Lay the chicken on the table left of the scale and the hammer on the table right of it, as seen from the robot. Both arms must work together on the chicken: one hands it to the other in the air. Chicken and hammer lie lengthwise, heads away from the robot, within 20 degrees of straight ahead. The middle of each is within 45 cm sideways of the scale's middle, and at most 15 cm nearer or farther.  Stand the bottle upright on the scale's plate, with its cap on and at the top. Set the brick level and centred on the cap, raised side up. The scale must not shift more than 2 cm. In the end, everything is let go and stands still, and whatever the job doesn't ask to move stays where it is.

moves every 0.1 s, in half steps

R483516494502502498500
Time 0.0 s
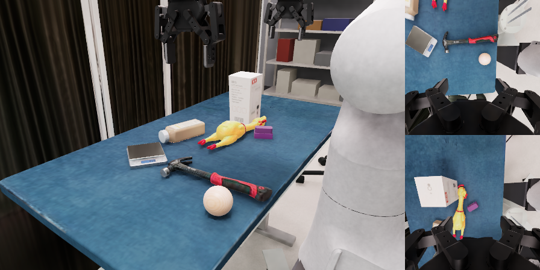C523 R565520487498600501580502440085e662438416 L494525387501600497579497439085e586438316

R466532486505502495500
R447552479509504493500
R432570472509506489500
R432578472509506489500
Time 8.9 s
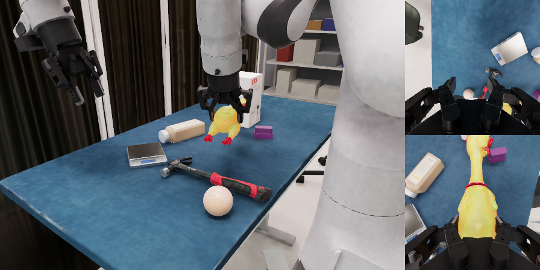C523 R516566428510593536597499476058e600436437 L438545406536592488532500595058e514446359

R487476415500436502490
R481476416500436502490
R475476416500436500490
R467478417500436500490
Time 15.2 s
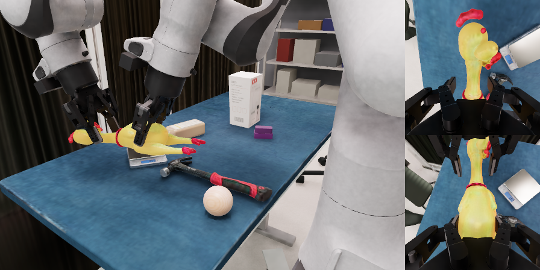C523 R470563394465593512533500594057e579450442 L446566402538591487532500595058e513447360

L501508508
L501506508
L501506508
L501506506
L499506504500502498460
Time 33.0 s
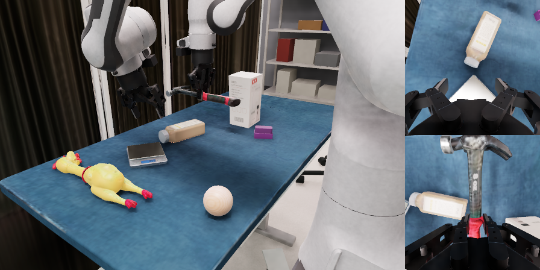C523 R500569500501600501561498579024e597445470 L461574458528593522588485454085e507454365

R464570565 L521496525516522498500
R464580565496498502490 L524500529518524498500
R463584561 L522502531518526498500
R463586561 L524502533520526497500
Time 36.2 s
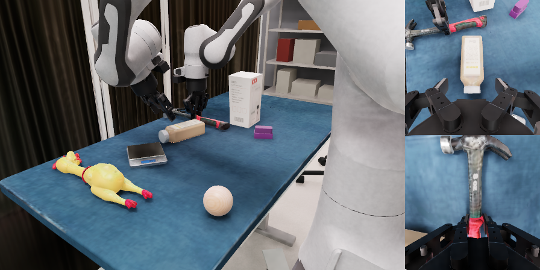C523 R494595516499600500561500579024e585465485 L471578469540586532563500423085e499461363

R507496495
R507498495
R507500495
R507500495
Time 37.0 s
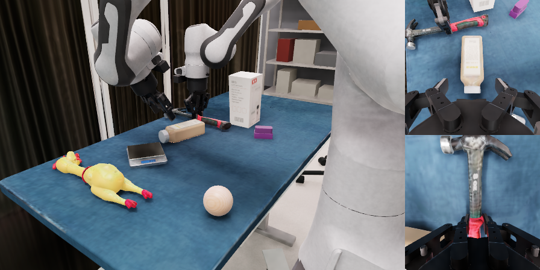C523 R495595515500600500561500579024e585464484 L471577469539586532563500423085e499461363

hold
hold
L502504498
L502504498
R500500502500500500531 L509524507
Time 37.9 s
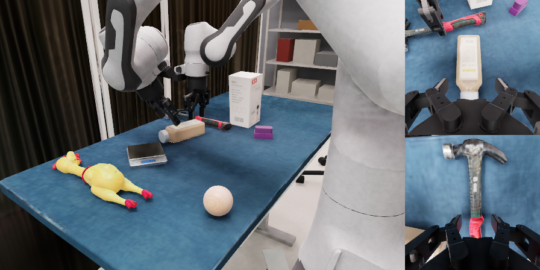C523 R494593516499600501561500579055e586463484 L475583471539587530562499421085e499463366

R503454496 L523588537
R508432481498496498500 L514572530
R512414464498492500500 L505554526
R520410449496490501500 L497542523
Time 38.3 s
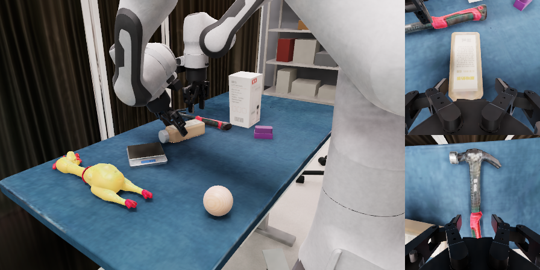C523 R494584515500600502560498580055e588458481 L480592473540587530562499421085e497468370

R522438453494490501500 L491528521
R532458437494488499510 L488520520
R539476424492484499510 L486516520
R543484408492482499510 L486516518
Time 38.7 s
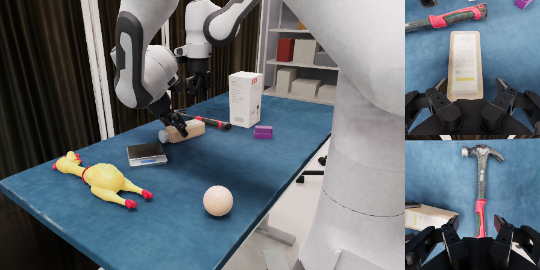C523 R497576507501600503556497582065e593451476 L480593473540587530562499421085e497469370

R534488419492484501500 L486516518
R534488417492484503500 L486516518
R536490417493482505500 L490516517
R539492410493480505500 L494514513
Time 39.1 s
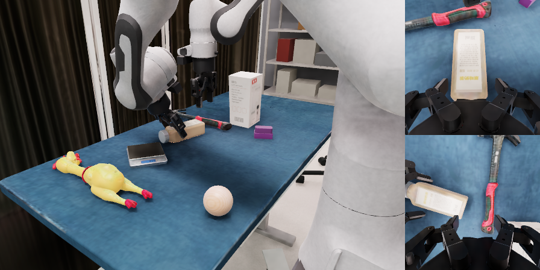C523 R502575495502600502551497586065e596446470 L479595475539587531563500422085e496470371

R533494425495484505500 L497510508
R539492424495484505500 L499504504
R543490424495484505500
R548490417495482505500 L500494498
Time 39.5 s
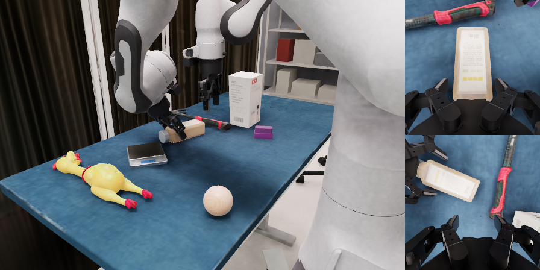C523 R508574484503600502545497589065e600442464 L478596476539586532563500423085e496472372

R542490432495484507500 L499492496
R550488435497482506500 L501494496500500502460
R557486438497482506500 L503494496500500500460
R566486435497482506500 L503494496500500500460
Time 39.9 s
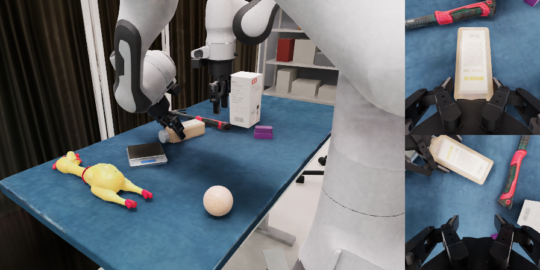C523 R516573474502600501539498592065e604437457 L478596476539586532564500423062e496472372

R556486447497484506500 L503494496500502500460
R563486458499484506500 L503494496500502500460
R570484465499482506500 L503494496500500500460
R581484468499480506500 L503494496500500500460
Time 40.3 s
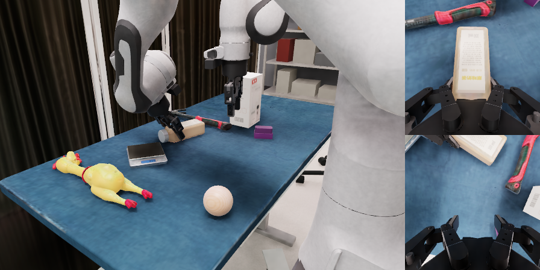C523 R526573467503600499533500595065e610433447 L478596476539586532564500423056e496472372

R565484475501484506500 L503494496
R568484499503484508500 L503494496
R567484520503482508500 L501494496
R573486531501480508500 L500496498
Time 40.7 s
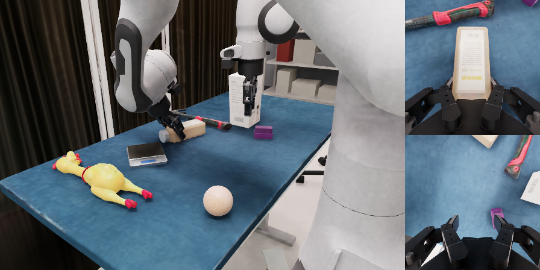C523 R538572467503600500526500596065e617431436 L479596475539587531563500423056e496471371

R554488527501484508500 L498496498
R547494538501484508500 L490484503
R542500545499482508500 L485470508
R543508555497480508500 L481458512
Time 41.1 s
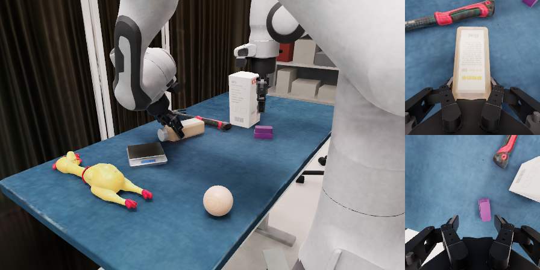C523 R548572474504600501520498598065e622431431 L477594475538587532563501423056e496470371

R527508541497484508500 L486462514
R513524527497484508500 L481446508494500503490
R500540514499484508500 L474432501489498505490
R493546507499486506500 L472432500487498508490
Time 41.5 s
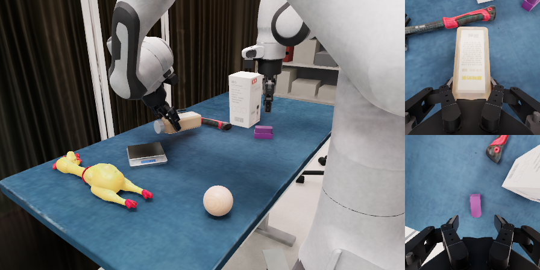C523 R553574479502600502516498599065e622431433 L475587475536588531564501423056e499466370

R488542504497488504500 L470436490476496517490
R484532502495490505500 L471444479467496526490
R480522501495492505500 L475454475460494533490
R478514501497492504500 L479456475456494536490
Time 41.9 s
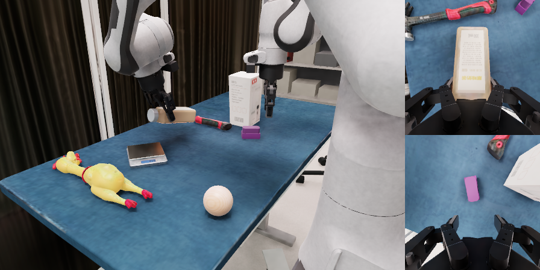C523 R554577479502600501514499599065e620431436 L470579472523596518566498425056e507459372

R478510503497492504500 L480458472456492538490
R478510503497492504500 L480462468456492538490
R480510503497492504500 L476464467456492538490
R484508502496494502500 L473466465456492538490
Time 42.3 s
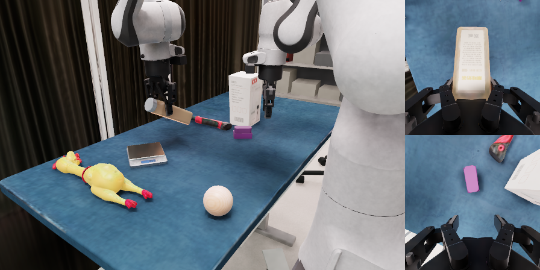C523 R553578479500600501511499599065e619431437 L468572466504600497570495429056e517453376

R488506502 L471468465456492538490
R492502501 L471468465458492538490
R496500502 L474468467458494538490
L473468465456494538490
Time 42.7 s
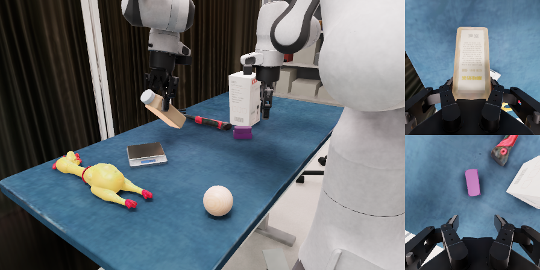C523 R551579479500600499510501599065e618431440 L465567460486596476574494433056e523452380

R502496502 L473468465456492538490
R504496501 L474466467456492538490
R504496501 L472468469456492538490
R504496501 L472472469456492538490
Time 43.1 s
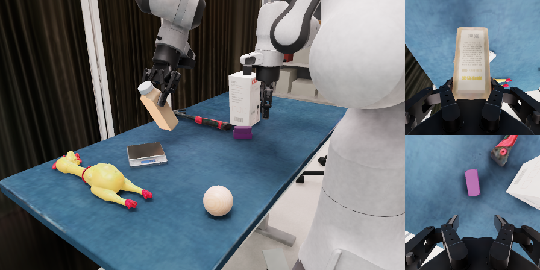C523 R551579479500600499510501599065e617431440 L463561452470585456578495438056e527452384

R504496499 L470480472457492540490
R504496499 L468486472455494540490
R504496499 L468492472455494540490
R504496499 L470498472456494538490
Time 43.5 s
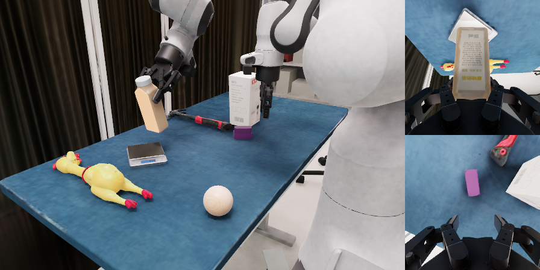C523 R551579479500600499510501599065e618431440 L460557445458567439581497441056e530455389

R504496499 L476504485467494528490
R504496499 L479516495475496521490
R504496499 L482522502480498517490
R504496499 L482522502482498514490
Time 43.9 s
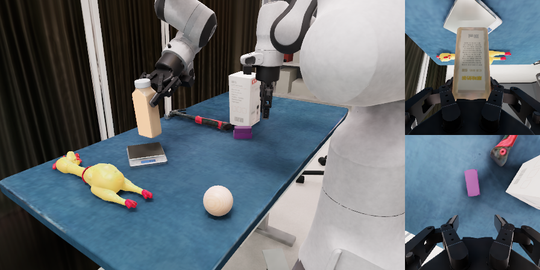C523 R551579480500600499510501599065e618431440 L459558442454556431583499444056e531459393

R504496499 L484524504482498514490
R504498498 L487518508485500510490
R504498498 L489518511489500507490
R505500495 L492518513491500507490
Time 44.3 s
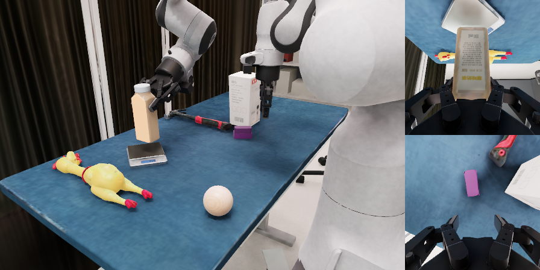C523 R551578480499600500510500599065e618431440 L458561441453552429583500444056e530462396

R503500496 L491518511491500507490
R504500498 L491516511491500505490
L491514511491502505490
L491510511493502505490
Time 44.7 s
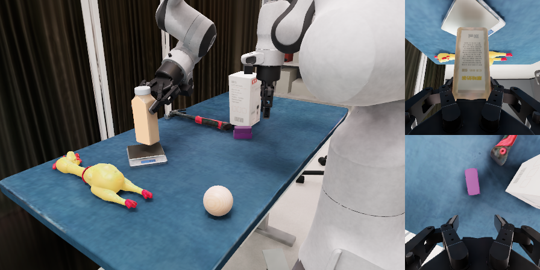C523 R552578479500600500510500600065e618431439 L458563441453552429583499445056e530463397

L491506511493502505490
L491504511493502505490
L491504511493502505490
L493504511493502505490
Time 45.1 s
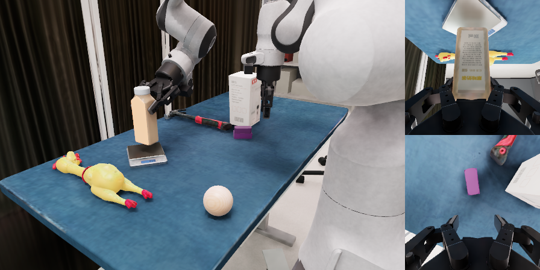C523 R552578479500600500510500599065e618431439 L458563442452550428583500444056e530464397

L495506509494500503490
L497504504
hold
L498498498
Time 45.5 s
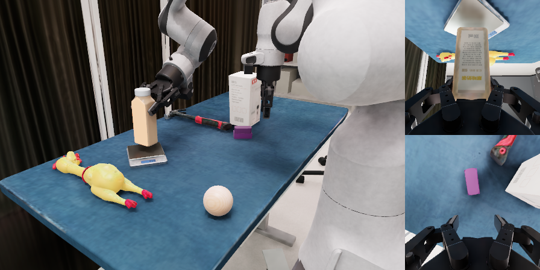C523 R552578479500600500510500600065e618431439 L457564443451548427583500444056e530467400

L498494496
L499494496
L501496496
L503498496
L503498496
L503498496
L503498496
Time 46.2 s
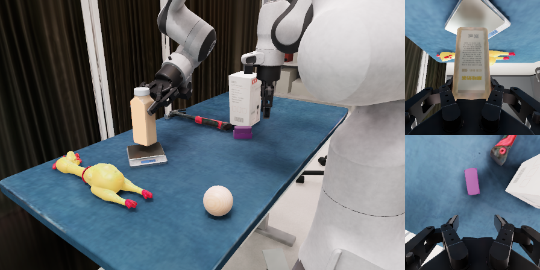C523 R552578479500600500510500600065e618431439 L457564443451548427583500444056e530467400

L503498496
L503508494
L505518489502502500490
L505528489
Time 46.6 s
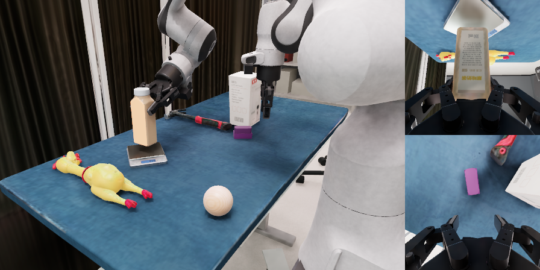C523 R552578479500600500510500600065e618431439 L457564442451548427583499444056e530467399

L503534492506502501490
L499534496506502501490
L498530498506500503490
L498522500507500505490
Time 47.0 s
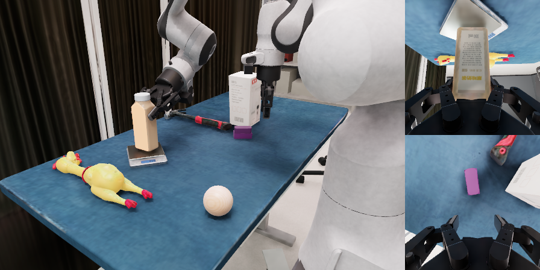C523 R552578479500600500510500600065e618431439 L457567441451548427582498443056e530467399

L498518502507500505490
L499514504507500505490
L497512504507500505490
L497512504507500505490
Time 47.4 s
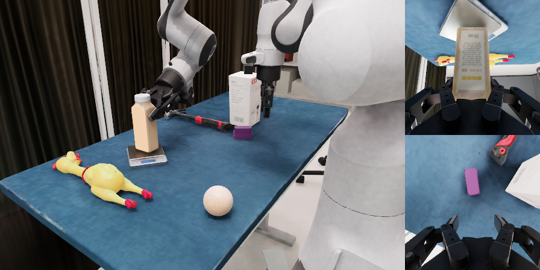C523 R552578479500600500510500600065e618431439 L458568441451549428582498443056e530467399

L497512504507498505490
L498510502504498503529
L498506500502500504529
L498504500500500502529
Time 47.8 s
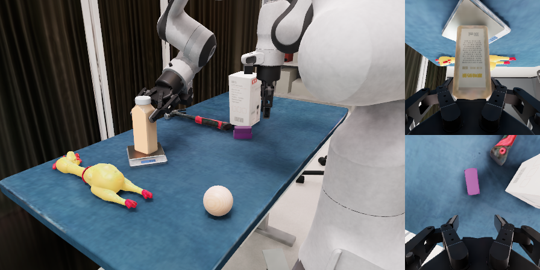C523 R552578479500600500510500600065e618431439 L457568441450549429582501443069e530467399

L500504502500500500522
L504506501500500498509
L504506501
L504506499
L504506499
L504506501
L502506502
L502504502
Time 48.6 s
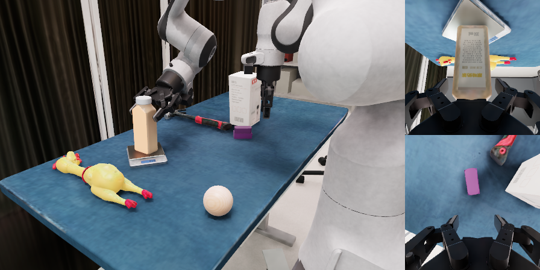C523 R552578479500600500510500600065e618431439 L457569441450549429582501443085e530467399

hold
L512490519
L527476539
L540460557504498498500
L549444570507498495500
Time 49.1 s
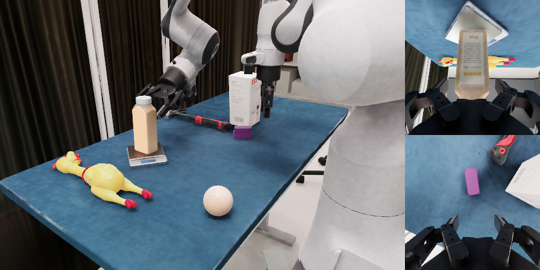C523 R552578479500600500510500599065e618431439 L460567446449551430582502442085e531467400

L552436574507496493500
R482502488 L543420555511498489500
R467502478500496500500 L531406536512498484500
R458502473500492500500 L522402517514498484500
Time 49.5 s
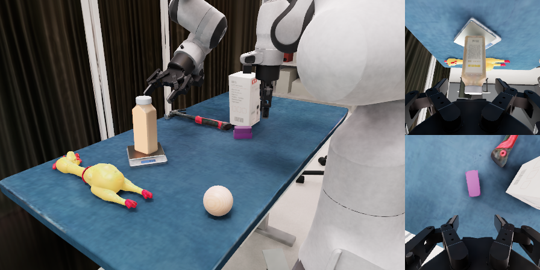C523 R550578478499600500510500599065e618431439 L466558456451557434582504443085e533464399

R445506479500490500500 L503414475514498482500
R438510488500488498500 L490434439514498482500
R433514498498488498500 L480458410514498482500
R446516501498490498500 L488478419510500485500
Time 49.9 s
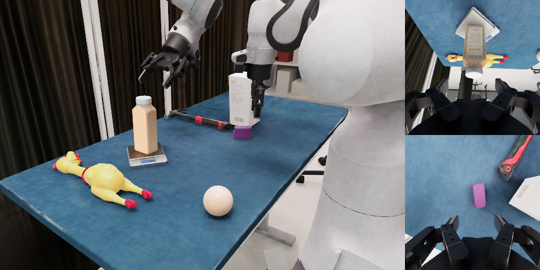C523 R542577476499600501506499600065e616432441 L463548451455564438583504444085e533456391

R451526510496490499500 L489488413512500484500
R454534518498488498500 L491492412514502484500
R453538526498488498500 L490494407516502482500
R461534525498490498500 L494492420512502484500
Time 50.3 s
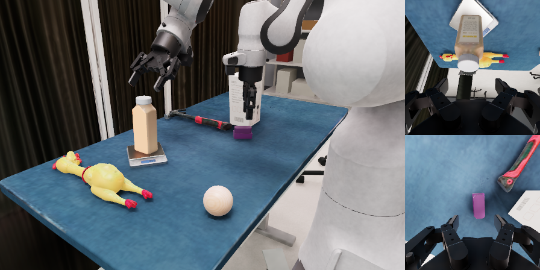C523 R536579477500600501501499600065e612433448 L459548439459571442583503445085e533448381

R472544520496492499500 L491490416512502484500
R482552514498494498500 L487490413514502486500
R489560509498494500500 L484492407516502484500
R488550504 L488492423512502486500
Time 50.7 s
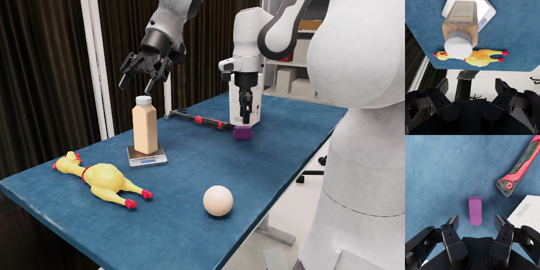C523 R535584480501600500500500600065e608436455 L455548428463576447583502445085e534442372

R488548500499494504500 L487492417514502486500
R488546500 L487492417516502486500
R488546500 L484492409518502484500
R488538500 L488492425514502486500
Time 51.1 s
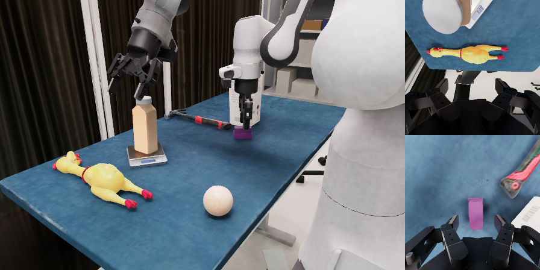C523 R535589479501600500499500600065e604438460 L451548417467581452583502445085e536438364

R488536500 L486490421514502486500
R488534500 L486492421517502488500
R488534502 L483494413518504486500
R488530502 L489494429515502488500
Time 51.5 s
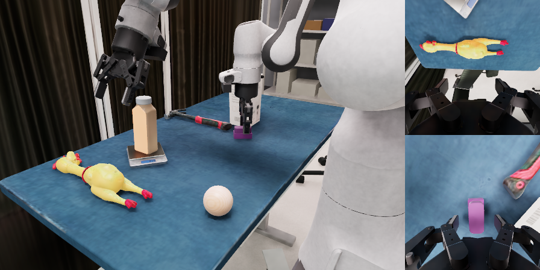C523 R536592479502600500499500600065e602440462 L447548406471586458583501445085e538435357

R488524500 L486494423515502488500
R488518500 L486496423517502488500
R486514500 L481500418518504486500
R486512502 L485498433515502488500
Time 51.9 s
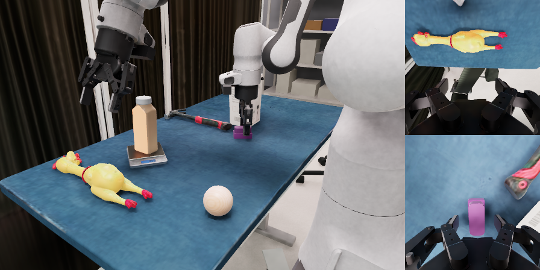C523 R536593479501600500499500600065e601440463 L444549395475590464583501445085e539433351

R486512502 L485502427517502488500
R490512501 L485504427517502488500
R494510499 L480510420519504488500
R496506501 L486506435515504490500
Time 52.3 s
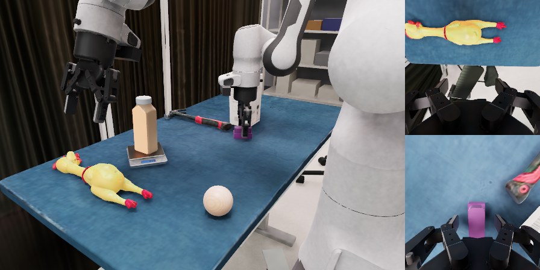C523 R534595479500600500497500600065e600441465 L440551384480593470584500445085e539433347

L483510432517502490500
L483514432517502488500
R502496502 L480518426519504488500
R502496502 L482514440515504490500
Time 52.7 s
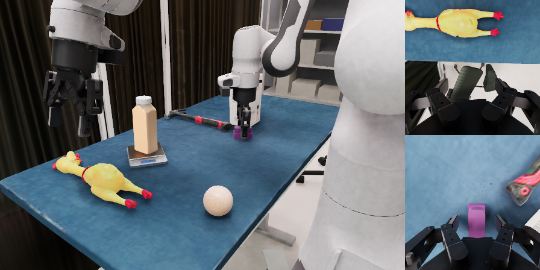C523 R534595479500600500497500600065e600442465 L437554373485596477584500445085e539433345

R504496501500500500460 L480518438515502490500
R504496501500502500460 L478524436517502490500
R504496501500500500460 L480522454513504492500
R504496501500500500460 L484518470507504495500
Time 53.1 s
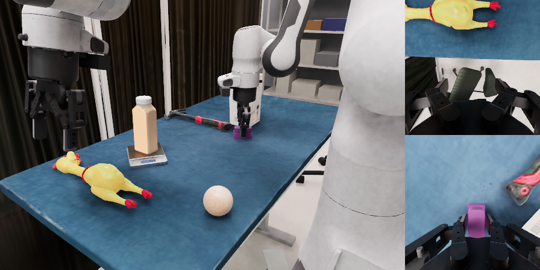C523 R534595479500600500497500600032e600442465 L435556364489598483584500445085e538433343

R504496499500500500466 L489512489
R504496499500500498472 L493508505
R504496498500500498472 L493506507
R496476488500500498472 L493504507
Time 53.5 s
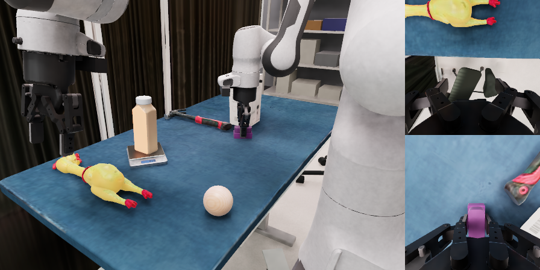C523 R534595479499600500498500600029e600442465 L435557363489598484583500445085e537433343

R489454477 L493504507
R480430470 L492502503
R472410467 L492500501
R470402470 L494498499
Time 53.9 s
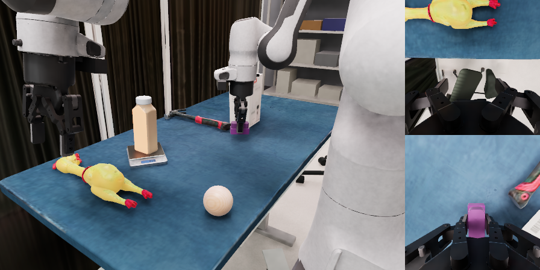C523 R530588475499600499499501600029e603439461 L434557364490598485583500444085e536433344

R464400472504496498490 L496498499
R460404473502494498490
R456408473500494498490
R463430479
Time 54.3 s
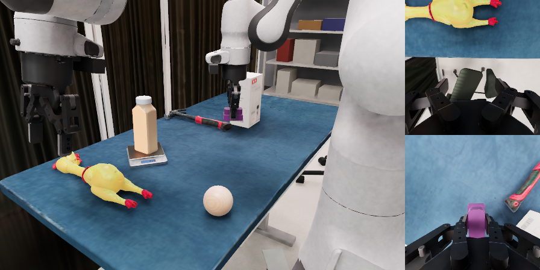C523 R523575471499600501498499600029e608435451 L433557364489598485583500444085e536433344

R459434477498494498490
R452434472496494499490
R443430465496494499490
R451438466496494499490
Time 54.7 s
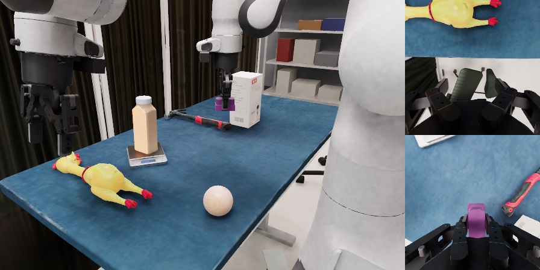C523 R516566469499600502497498600029e609434448 L433557364489598485583500444085e536433344

R445438463496494499490
R440440459494496499490
R432438456494498499490
R442450459494500499490
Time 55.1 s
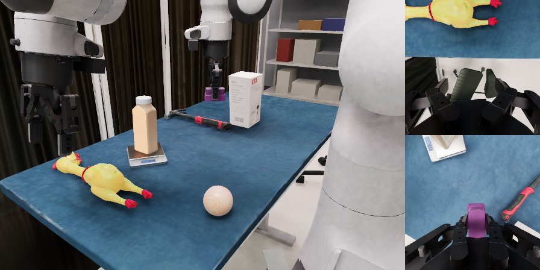C523 R508558467499600503494497600029e608434447 L433557364489598485583500444085e536433344

R434456456494500497490
R427462453492500497490
R417466450492498497490
R426476457494498497490
